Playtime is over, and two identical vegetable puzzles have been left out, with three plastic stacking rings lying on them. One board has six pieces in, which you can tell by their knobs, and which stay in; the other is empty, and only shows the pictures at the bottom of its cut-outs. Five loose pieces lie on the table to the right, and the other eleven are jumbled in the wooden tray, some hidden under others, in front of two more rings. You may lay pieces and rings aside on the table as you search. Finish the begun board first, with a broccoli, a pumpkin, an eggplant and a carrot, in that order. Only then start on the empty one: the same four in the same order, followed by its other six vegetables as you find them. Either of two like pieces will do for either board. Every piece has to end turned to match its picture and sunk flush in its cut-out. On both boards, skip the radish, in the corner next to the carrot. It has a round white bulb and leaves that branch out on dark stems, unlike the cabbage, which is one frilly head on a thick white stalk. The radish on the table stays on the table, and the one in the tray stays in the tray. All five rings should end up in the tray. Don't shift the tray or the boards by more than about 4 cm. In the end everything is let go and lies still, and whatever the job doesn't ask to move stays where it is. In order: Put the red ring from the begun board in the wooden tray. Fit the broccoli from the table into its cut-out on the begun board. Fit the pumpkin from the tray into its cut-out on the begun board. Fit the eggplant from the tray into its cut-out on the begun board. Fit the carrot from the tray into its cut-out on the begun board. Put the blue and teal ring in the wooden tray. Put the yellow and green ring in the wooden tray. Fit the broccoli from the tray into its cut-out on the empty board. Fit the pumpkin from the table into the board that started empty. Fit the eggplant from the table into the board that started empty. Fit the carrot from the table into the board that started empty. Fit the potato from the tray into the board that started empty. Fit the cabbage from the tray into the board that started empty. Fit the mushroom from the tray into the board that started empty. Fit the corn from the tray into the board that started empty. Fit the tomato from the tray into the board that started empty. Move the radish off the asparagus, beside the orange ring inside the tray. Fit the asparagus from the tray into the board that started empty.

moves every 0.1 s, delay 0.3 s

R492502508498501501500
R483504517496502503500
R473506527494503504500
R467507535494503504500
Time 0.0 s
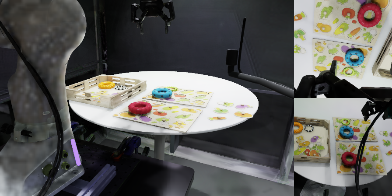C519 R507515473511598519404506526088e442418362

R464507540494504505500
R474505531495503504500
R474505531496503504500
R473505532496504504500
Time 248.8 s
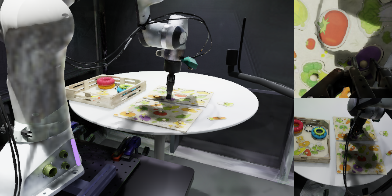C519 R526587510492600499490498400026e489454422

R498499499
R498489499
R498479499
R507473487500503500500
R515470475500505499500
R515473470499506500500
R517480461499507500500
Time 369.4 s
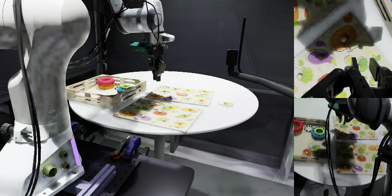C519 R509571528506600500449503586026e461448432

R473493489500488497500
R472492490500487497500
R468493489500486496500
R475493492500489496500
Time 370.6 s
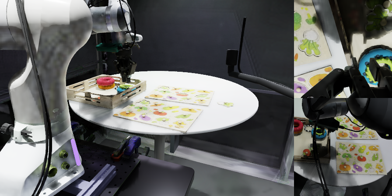C519 R474570516506600500427504568026e450435422

R474493498501489497500
R473492498501489497500
R469492497501487497500
R475492500502489497500
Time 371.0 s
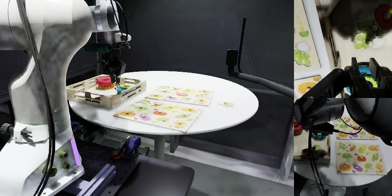C519 R463570512507600500420505560026e446433418

R476498501502489497500
R480503502502489497500
R483506503502490497500
R486507505502490497500
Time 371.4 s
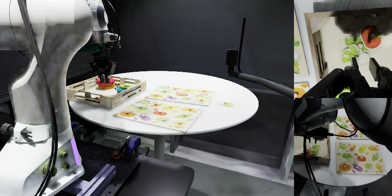C519 R450569508507600500414506550026e443431415

R491505508502492498500
R498506511502493498500
R503507514502494498500
R507508515502494498500
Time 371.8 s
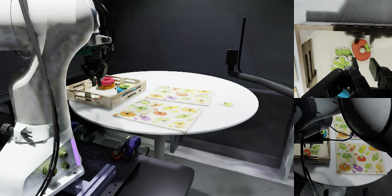C519 R443572504508600501410507544026e441430415

R507510517502494498500
R507512517502495498500
R507513518501495498500
R507513518501495498500
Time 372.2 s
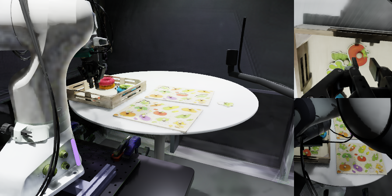C519 R441574503507600501408506540026e441430415

R507509518502496498500
R508506520502496498500
R508503520502497498500
R508502519502498498500
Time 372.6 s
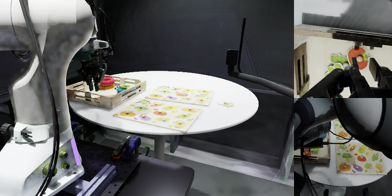C519 R441577503507600501407507536026e441431416

R508502519502498498500
R508502519502498498500
R508502518
R508502515
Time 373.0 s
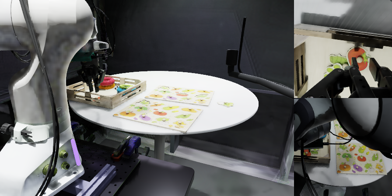C519 R441577503508600501407507535026e441432417

R507502511
R504501505
hold
hold
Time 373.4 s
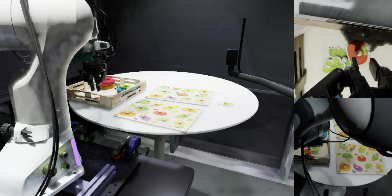C519 R442578507509600503406507534026e441433419

R499498497
R499498497
R499498497
R499498497
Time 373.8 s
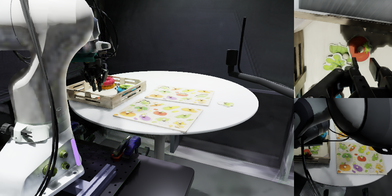C519 R443578508509600503406507534026e441434420

R499498497
R499498497
R499498497
R499498497
R499498497
R499498497
R499498497
R499499497
R499499498
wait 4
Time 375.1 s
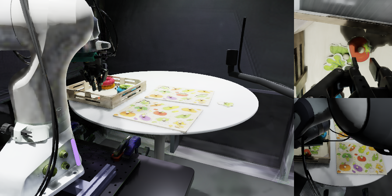C519 R443578508509600503406508534026e441433419

hold
R500503498500507500500
R499506497501514500500
R499508496502521501500
R499510495502524501500
R499511497503526501500
R499513499503527502500
R499514501504528502500
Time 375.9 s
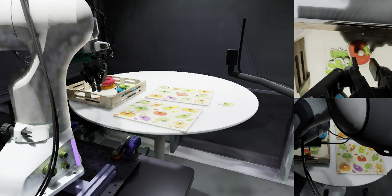C519 R443579506510600502410508544026e440433419

R499516503504528502500
R499517505504522501500
R499518506503516501500
R500518506503511501500
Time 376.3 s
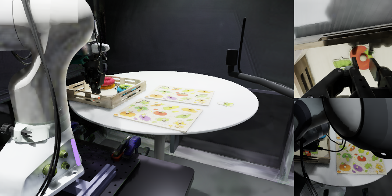C519 R443580504510600501423507563026e439433419

R500519507502509501500
R501516507502507501500
R501513508502506501500
R500510509503505501500
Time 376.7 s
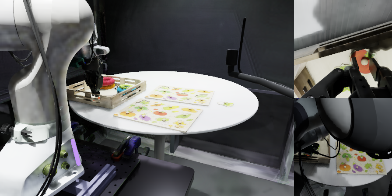C519 R442583503509600501432506573026e438435421

R500508510503504501500
R500507510503504501500
R500507509502504501500
R500507507502503500500
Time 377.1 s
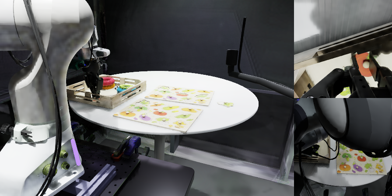C519 R443585503509600500433506574026e438435422

R500506506
R500504505
R500501504
R500499502
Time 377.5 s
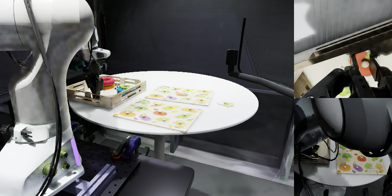C519 R443586504509600502435504576026e437436423

R500498501
hold
R500499498
R500499498
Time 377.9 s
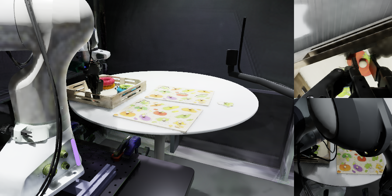C519 R443587506509600503436504577026e437437424

R500499498
R500499498
R500499498
R500499498
R500499498
R500499498
R500499498
R500499498
R500499498
R500499498
R500499498
R500499498499500500474
R500499499500500500474
R500498499500500500478
R500498500500500500488
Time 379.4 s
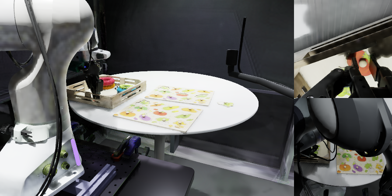C519 R443587505509600502436504577025e437437424

R500498500500500500488
R500499500500500500488
hold
hold
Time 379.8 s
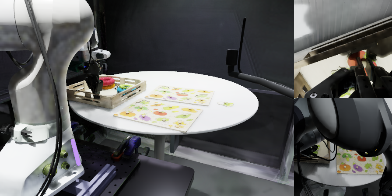C519 R443587505509600502436504577012e437437424

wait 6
R500489499
R500478499
R505462501501508501490
R511450501501516501490
R524455503502522502490
R535464504502525502490
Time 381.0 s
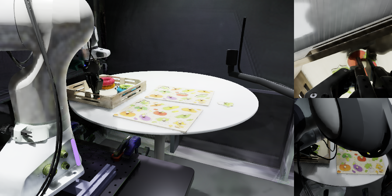C519 R443584505509600502436504577012e437436422

R531479504502520502490
R536491505502520502490
R539499508501521502490
R535502508501519502490
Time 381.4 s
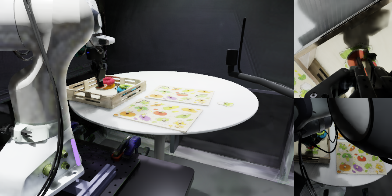C519 R449571506509600502452503587012e439431415

R539502512501520502490
R542503515501521502490
R537505516501519501490
R541506517501520501490
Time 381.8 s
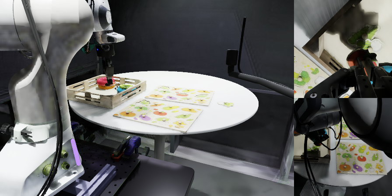C519 R461569506507600502471501596012e442430415

R543507518501521501490
R538507517501518501490
R542507518501520501490
R545507519501521501490
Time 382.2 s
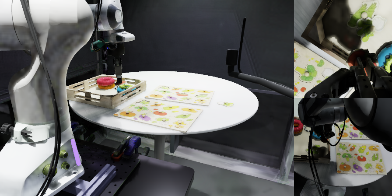C519 R470568508507600501487499599012e444431416

R539507518501519501490
R542507518501520501490
R545507518500521501490
R539507517500518501490
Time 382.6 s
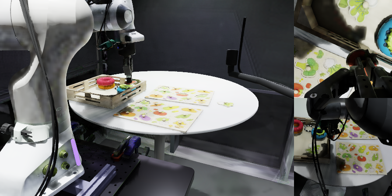C519 R482568510506600501506498600012e447433419

R543507518500519501490
R546508519501521501490
R540508518501519501490
R544508518501520501490
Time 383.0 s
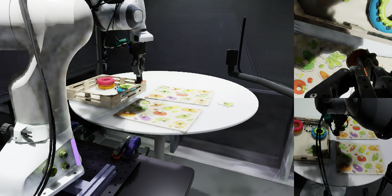C519 R494568512505600501526498597012e450436422

R547509518501521501490
R541509517500518501490
R545509517500519501490
R547509518500521501490
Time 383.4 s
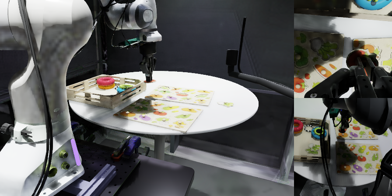C519 R505568515504600501544497590012e453439426

R541509517501519501490
R545509518501520501490
R547510518500521501490
R542510517500518501490
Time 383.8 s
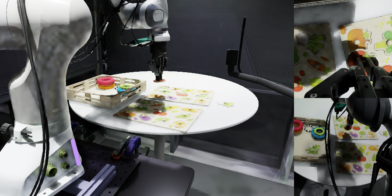C519 R515567516503600500558498581012e457443429

R545514518500519501490
R547518518500521501490
R540519517500518501490
R535528516500518500490
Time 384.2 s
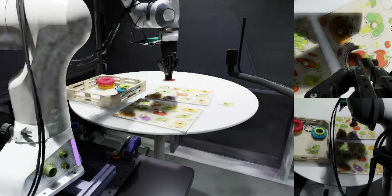C519 R527567519502600500574498568012e462449433

R528535515501518500490
R523538514501517500490
R518534512500513500490
R515531511500511500490
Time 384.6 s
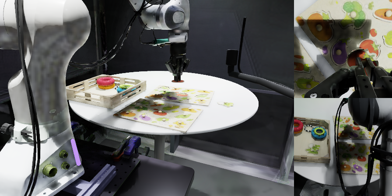C519 R536570521502600500584499555012e466455436

R512527510501509500490
R509525509501508500490
R508522508501507500490
R508521508501506500490
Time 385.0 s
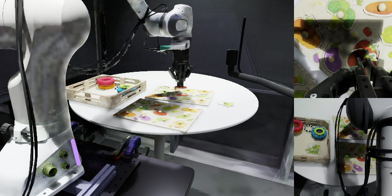C519 R539578522501600499590499544012e468461439

R508519508502505500490
R509518507502504500490
R509517507502503500490
R509516507
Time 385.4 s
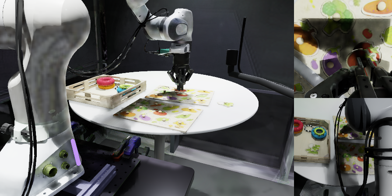C519 R539581522501600498592500539012e469464441

R508516508
R507515508
R507515508
R507514508
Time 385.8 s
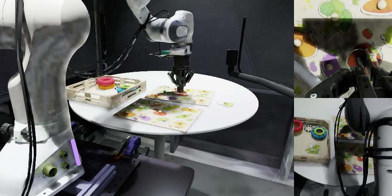C519 R540583522500600498593500537012e469466441

R507513508
R507512508
R507511508
R507511507
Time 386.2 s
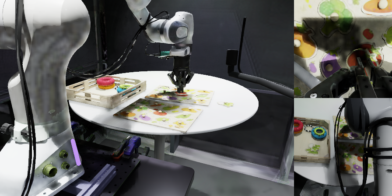C519 R540584522500600498593501537012e469466441

R505508505
R502505504
R500501503
R498501501
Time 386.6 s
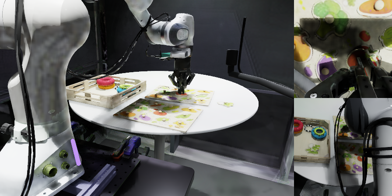C519 R542587523501600500593499536012e470468442

R498501500
R498501499
R498501499
R498501499
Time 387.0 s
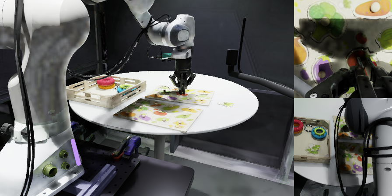C519 R542587524501600500593499536012e471470442

R498501499
R498501499
R498501500499501500490
R498501501499502500490
R498501501
R499501502
hold
R501501502
R501501502
R501501502
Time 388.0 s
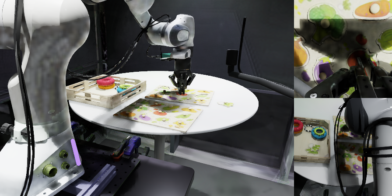C519 R542587525501600500594499534012e471470442

R502501502
R502500501
R503499501
R503499500
